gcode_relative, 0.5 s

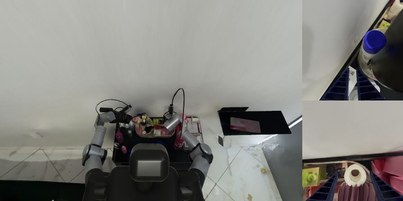R 564 -195 130, 58 -2 -81, -4 -100 0, 64. L 575 116 134, 40 -61 -68, -82 -58 4, 16. Camera -113 -26 1412, 56 -1 -83, 0 -100 1

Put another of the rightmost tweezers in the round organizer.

T1 G91 G1 X-0.3 Y0.4 Z-25.8 A-0.3 B0.7 C3.1 S63.3
T2 G91 G1 X-0.8 Y0.8 Z-23.5 A0.0 B0.0 C0.0 S15.3
